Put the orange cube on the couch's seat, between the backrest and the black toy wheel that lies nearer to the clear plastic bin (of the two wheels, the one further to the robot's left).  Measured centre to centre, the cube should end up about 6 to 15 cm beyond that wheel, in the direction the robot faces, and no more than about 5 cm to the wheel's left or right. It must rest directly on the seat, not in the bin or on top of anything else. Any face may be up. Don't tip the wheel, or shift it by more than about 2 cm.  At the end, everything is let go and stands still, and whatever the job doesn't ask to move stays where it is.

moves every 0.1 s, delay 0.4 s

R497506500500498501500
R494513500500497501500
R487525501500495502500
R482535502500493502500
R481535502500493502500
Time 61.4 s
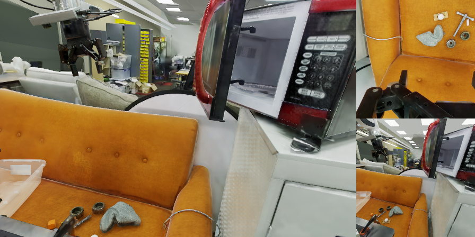C520 R429528409520598498403520517087e392444294

R479538501500493503500
R479539501500493503500
R478542501500493503500
R482533501501494502500
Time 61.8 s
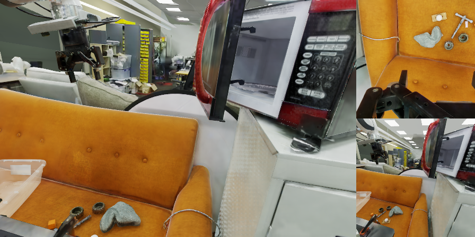C520 R425536409519598498403519512087e392444295

R482533502501494503500
R481535502501494503500
R478539502500493503500
R482532501500494503500
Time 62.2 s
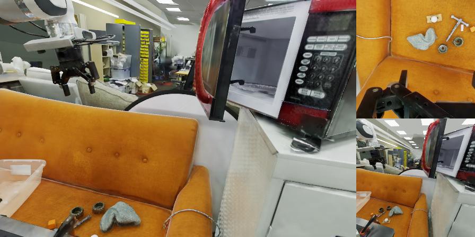C520 R419549409518598498402518506087e393443298

R481534502500494503493
R481536503500493503493
R479541502500492503494
R483533502500493503500
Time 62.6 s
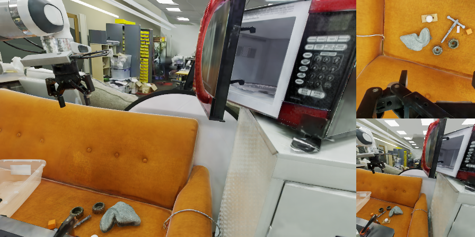C520 R414558409516599499401516502087e393443302

R483534502500493503495
R482536503500493503495
R480541502500492503500
R483534502500493503500
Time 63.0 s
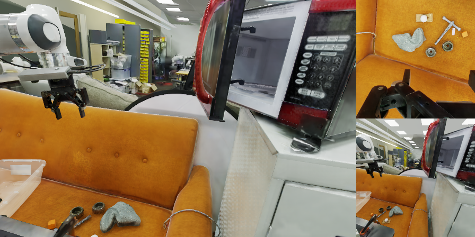C520 R409569409515599500401515496080e394443308

R484535502500493503495
R484537503500492503495
R482541503500491503500
R486534502500492502500
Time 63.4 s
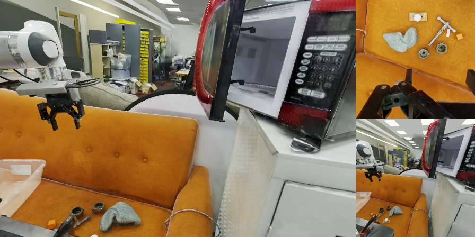C520 R404580409512599500401512491074e395444315

R486536502499492502495
R485538503500492502495
R483542504500491502500
R486535504500493501500
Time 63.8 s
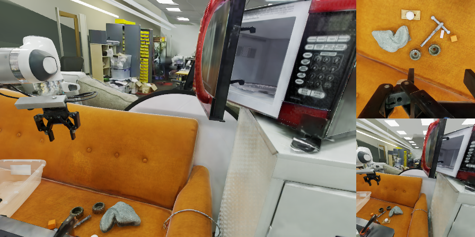C520 R399591409509600500402509485069e396446324

R486537504500493501495
R485538506500494502495
R484542508500494502500
R487535508500496501500
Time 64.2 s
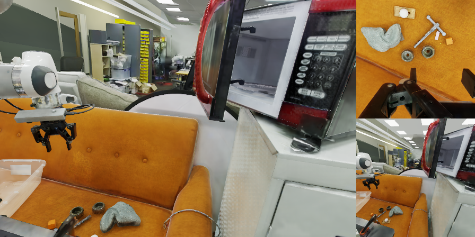C520 R395602408507600500403507477064e396449335

R488538509500496501495
R487541510501496501495
R486545510501495501495
R489538508500497501500
